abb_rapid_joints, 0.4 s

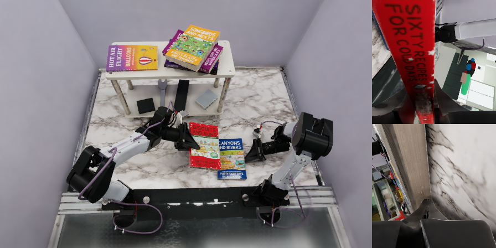R joints -24 110 43 -54 -54 -38, 174 -247 13, 3 87 -50, -2 -50 -87, 0. L joints -35 82 43 4 52 -62, 182 -4 161, -5 -93 -37, 1 -37 93, 19. Camera -146 52 945, 49 -2 -87, -3 -100 0
T_ROB_R: MoveAbsJ [-24.1,109.7,43.0,-54.5,-53.7,-37.7], vmax, fine, tool0;
T_ROB_R: g_MoveTo 0.0;
T_ROB_L: MoveAbsJ [-35.4,82.5,42.9,3.7,51.7,-61.7], vmax, fine, tool0;
T_ROB_L: g_MoveTo 18.7;

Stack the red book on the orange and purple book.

T_ROB_L: MoveAbsJ [-35.5,82.9,43.4,3.5,51.4,-61.2], vmax, fine, tool0;
T_ROB_L: g_MoveTo 0.0;
